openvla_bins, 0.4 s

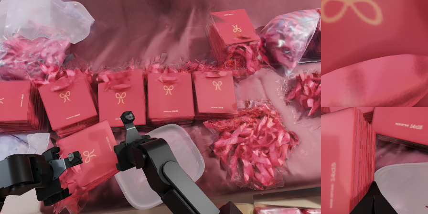R -111 124 737, -56 11 82, 80 -21 57, 0. L -247 186 706, 32 27 91, 38 84 -38, 82. Camera 831, 8 -42 -90

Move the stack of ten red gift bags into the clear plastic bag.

158 131 130 128 131 132 0 158 130 129 129 130 129 211
